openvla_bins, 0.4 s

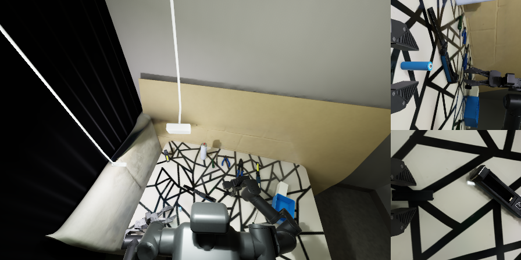R 274 494 1219, -17 65 74, -18 -76 62, 37. L -157 602 1116, 88 -18 45, 44 67 -60, 50. Camera 1286, 0 -66 -75

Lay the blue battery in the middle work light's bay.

128 128 128 128 128 128 86 146 124 136 129 130 126 90
